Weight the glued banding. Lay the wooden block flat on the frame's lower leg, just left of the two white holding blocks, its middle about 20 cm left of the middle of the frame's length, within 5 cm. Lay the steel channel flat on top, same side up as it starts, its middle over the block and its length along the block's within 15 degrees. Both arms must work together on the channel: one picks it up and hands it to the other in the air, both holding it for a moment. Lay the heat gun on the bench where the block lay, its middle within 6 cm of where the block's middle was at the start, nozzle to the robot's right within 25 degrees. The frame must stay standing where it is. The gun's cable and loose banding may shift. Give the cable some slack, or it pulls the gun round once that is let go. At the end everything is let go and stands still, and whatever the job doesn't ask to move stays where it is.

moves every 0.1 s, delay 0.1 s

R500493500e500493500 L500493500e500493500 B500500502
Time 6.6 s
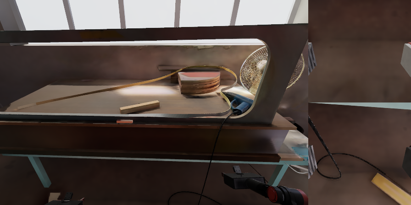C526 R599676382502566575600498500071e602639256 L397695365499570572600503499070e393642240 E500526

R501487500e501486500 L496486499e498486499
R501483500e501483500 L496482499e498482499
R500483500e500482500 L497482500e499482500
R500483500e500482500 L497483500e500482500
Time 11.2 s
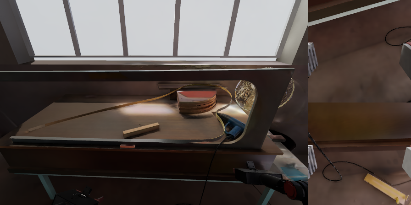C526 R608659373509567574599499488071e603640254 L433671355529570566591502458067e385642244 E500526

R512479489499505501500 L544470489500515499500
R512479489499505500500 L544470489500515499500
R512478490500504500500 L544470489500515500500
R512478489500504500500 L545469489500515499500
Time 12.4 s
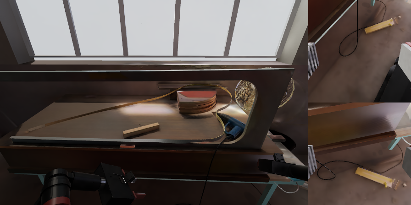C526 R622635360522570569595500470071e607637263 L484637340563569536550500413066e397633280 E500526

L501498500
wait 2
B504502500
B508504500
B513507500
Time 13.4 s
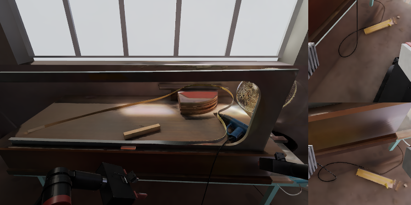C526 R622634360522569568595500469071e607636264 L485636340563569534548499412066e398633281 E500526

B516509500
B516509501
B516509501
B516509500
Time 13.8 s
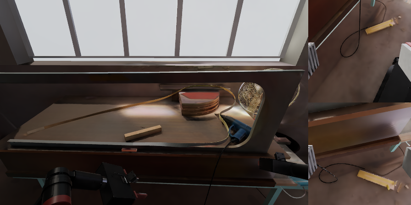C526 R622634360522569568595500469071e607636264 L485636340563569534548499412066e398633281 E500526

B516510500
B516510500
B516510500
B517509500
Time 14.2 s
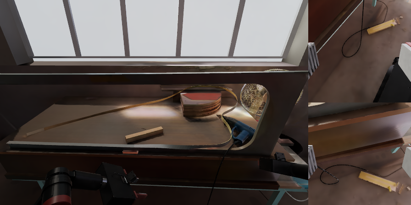C526 R622634360522569568595500469071e607636264 L485636340563569534548499412066e398633281 E500526

B517509500
B517509500
B516509500
B516509500
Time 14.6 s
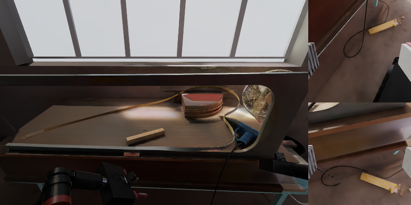C526 R622634360522569568595500469071e607636264 L485636340563569534548499412066e398633281 E500526

B516509500
B516509500
B516510500
B516510500
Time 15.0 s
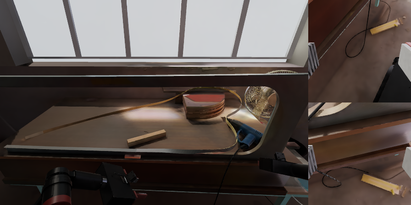C526 R622634360522569568595500469071e607636264 L485636340563569534548499412066e398633281 E500526

B516510500
B516509500
B516509500
B516509500
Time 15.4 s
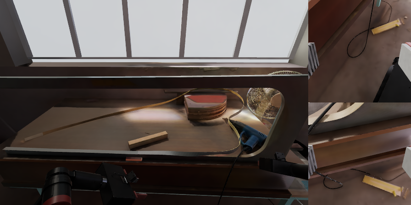C526 R622634360522569568595500469071e607636264 L485636340563569534548499412066e398633281 E500526

B516509500
B516509500
B516509500
B516509500
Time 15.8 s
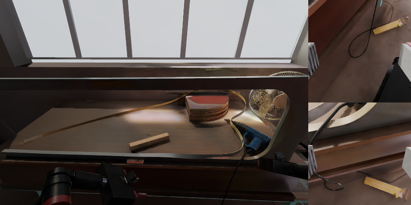C526 R622634360522569568595500469071e607636264 L485636340563569534548499412066e398633281 E500526

B516509500
B516509500
B516510500
B516510500
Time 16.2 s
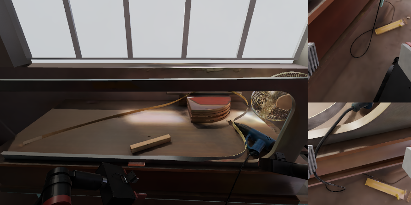C526 R622634360522569568595500469071e607636264 L485636340563569534548499412066e398633281 E500526

B516510500
B516509500
B516509500
B516509500
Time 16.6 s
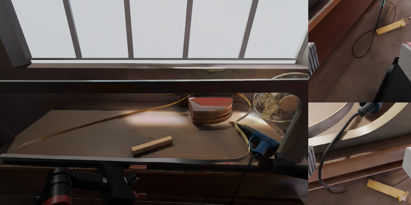C526 R622634360522569568595500469071e607636264 L485636340563569534548499412066e398633281 E500526

B516509500
B516509500
B516509500
B516509500
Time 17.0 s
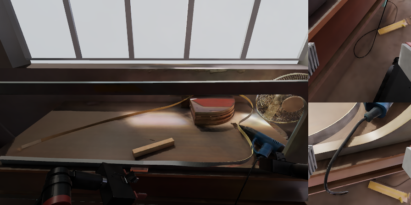C526 R622634360522569568595500469071e607636264 L485636340563569534548499412066e398633281 E500526

B516509500
B517510500
B517510500
B517510500
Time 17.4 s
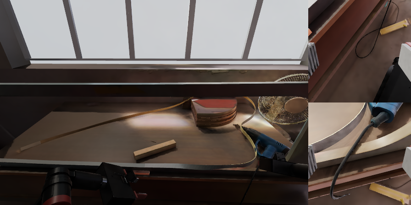C526 R622634360522569568595500469071e607636264 L485636340563569534548499412066e398633281 E500526

B516509500
B516509500
B516509501
B516509501
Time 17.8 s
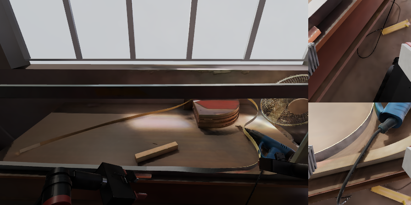C526 R622634360522569568595500469071e607636264 L485636340563569534548499412066e398633281 E500526

B516509500
B516509500
B516509500
B516510500
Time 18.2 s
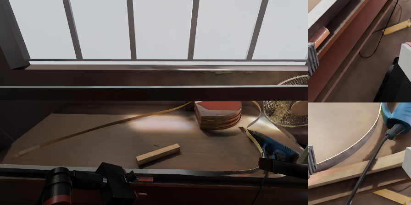C526 R622634360522569568595500469071e607636264 L485636340563569534548499412066e398633281 E500526

B516510500
B516510500
B516509500
B516509500
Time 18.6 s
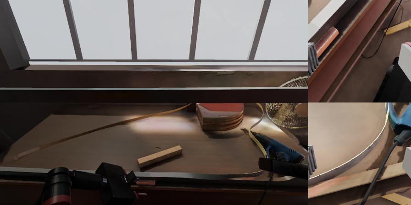C526 R622634360522569568595500469071e607636264 L485636340563569534548499412066e398633281 E500526

B516509500
B516509500
B516509500
B516509500
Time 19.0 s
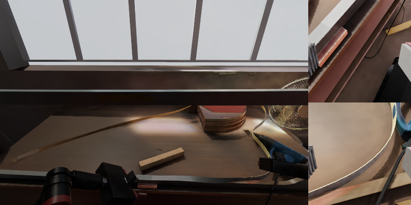C526 R622634360522569568595500469071e607636264 L485636340563569534548499412066e398633281 E500526

B516509500
B516509500
B516510500
B516510500
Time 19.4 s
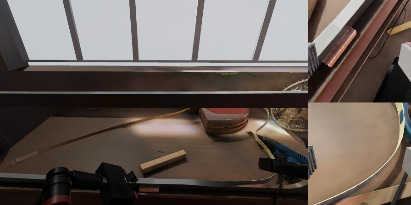C526 R622634360522569568595500469071e607636264 L485636340563569534548499412066e398633281 E500526

B516510500
B517509500
B517509500
B517509500
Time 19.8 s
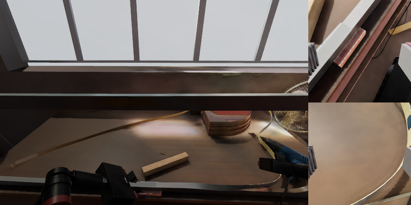C526 R622634360522569568595500469071e607636264 L485636340563569534548499412066e398633281 E500526

B516509500
B516509500
B516509500
B516509500
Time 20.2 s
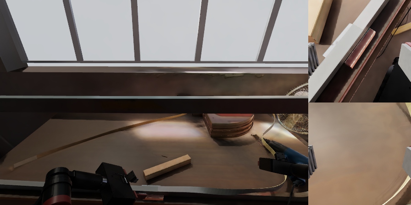C526 R622634360522569568595500469071e607636264 L485636340563569534548499412066e398633281 E500526

B516509500
B516510500
B516510500
B516510500
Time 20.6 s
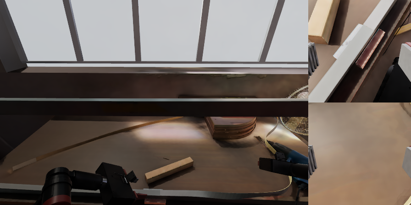C526 R622634360522569568595500469071e607636264 L485636340563569534548499412066e398633281 E500526

B516509500
B516509500
B516509500
B516509500
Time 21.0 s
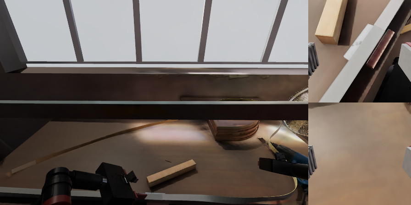C526 R622634360522569568595500469071e607636264 L485636340563569534548499412066e398633281 E500526

B516509500
B516509500
B516509500
B516509500
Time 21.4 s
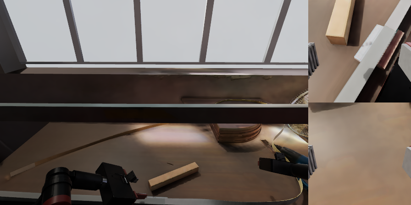C526 R622634360522569568595500469071e607636264 L485636340563569534548499412066e398633281 E500526

B516509500
B516510500
B516510500
B516510500
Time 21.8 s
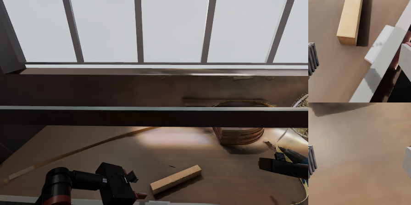C526 R622634360522569568595500469071e607636264 L485636340563569534548499412066e398633281 E500526

B516509500
B516509500
B516509500
B516509500
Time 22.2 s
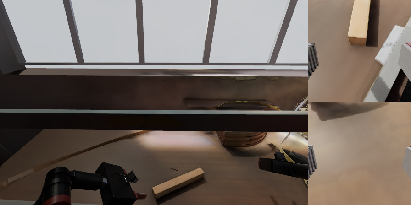C526 R622634360522569568595500469071e607636264 L485636340563569534548499412066e398633281 E500526

B517509500
B517509500
B516509500
B516510500
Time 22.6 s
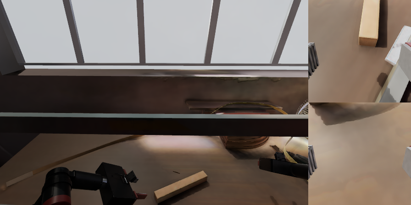C526 R622634360522569568595500469071e607636264 L485636340563569534548499412066e398633281 E500526

B516510500
B516510500
B516509500
B516509500
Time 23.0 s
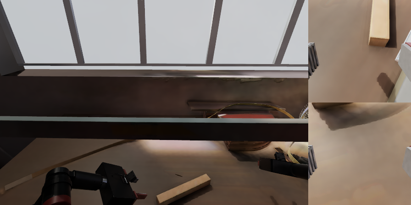C526 R622634360522569568595500469071e607636264 L485636340563569534548499412066e398633281 E500526

B516509500
B516509500
B516509500
B516509501
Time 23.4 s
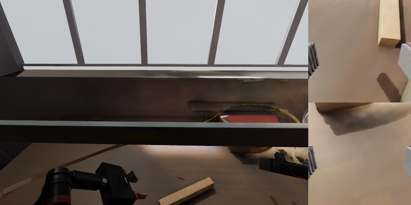C526 R622634360522569568595500469071e607636264 L485636340563569534548499412066e398633281 E500526

B516509501
B516509500
B516510500
B516510500
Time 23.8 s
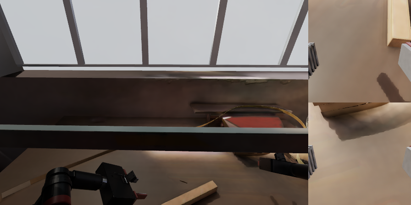C526 R622634360522569568595500469071e607636264 L485636340563569534548499412066e398633281 E500526

B516510500
B517509500
B512507500
B508504500
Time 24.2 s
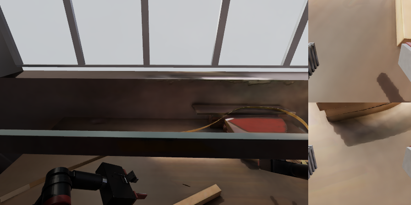C526 R622634360522569568595500469071e607636263 L485636340563569534548499412066e398633281 E500526

hold
hold
hold
hold
E353669
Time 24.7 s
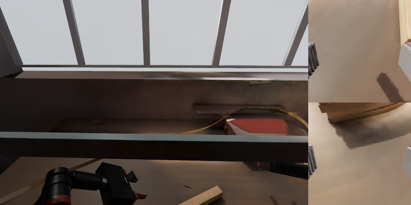C526 R622634360522569568595500469071e607636264 L485636340563569534548499412066e398633281 E496530

E353669
E400622
E470552
E497510
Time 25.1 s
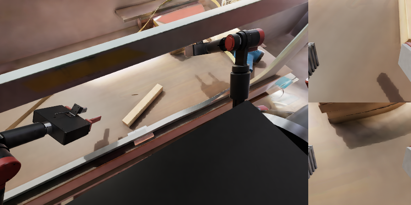C559 R546626402485569571598500520071e580628312 L437628317538569561585499448066e390625223 E471558

hold
hold
R504500502498498499500 L504501502
R507500505497496499500 L507502503
R514500512495494498500 L512503505500501501500
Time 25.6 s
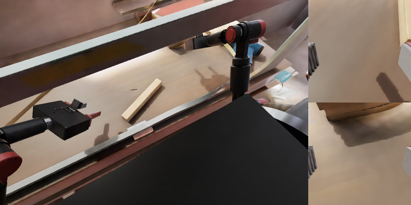C560 R546626403485571569597499522071e581627314 L437628317538569561585499448066e391625223 E471560

R520502516493492497500 L518504508
R527501520492490496500 L523504510499501501500
R530502522490488496500 L526505511498502501500
R531501524489488496500 L527505512
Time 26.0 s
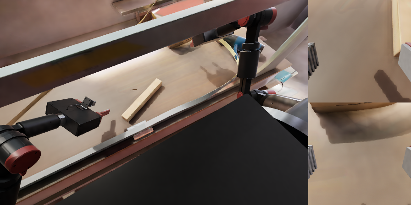C560 R555628410479579557593498537071e587621324 L446631321538571560584500446066e396625227 E471560

R531501524489488495500 L527505513499501500500e525499511
R533501523490488495500 L527505512499502501500e528499510
R534501521491489494500 L527505511
R537501519492490492500 L527505512499502500500
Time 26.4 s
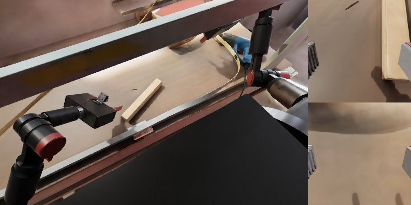C560 R569629420477589539584498554071e594608338 L457633326538572558583500444066e406623233 E471560

R541502516494491490500 L527505512
R545503514496492488500 L526505512499502501500e528496508
R547504512496492486500 L526506512e531495507
R548504511496492485500 L528505511499501500500
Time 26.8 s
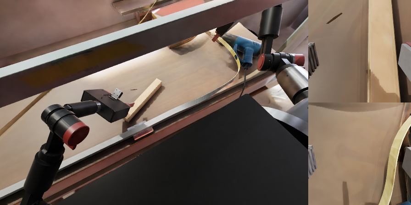C560 R590632427490596526572489569071e600595346 L470636332539573556581500442066e416621237 E471560

R548504511497492485500 L527505511499502501500
R542504509498493487500 L524505511
R537503508498494489500 L520503510499501500500e522493505
R526502506498496493500 L514502506e519495502
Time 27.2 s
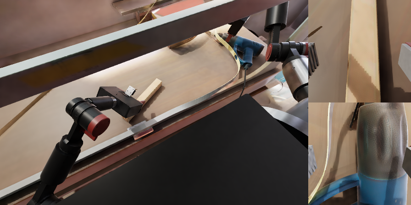C560 R606634430505597523561479576071e603589349 L480639336540575554580501440066e423619240 E471560

R516501504499498495500 L510500503
R507500502 L505500502
hold
hold
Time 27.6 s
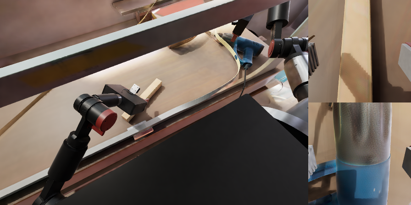C560 R612634432510597522558476578071e603586350 L483639337540575553580500440066e427617241 E471560

hold
R501502501 L500502501
R501505502 L501503502
R502509503500498500500 L502506504
R503513505 L503510505
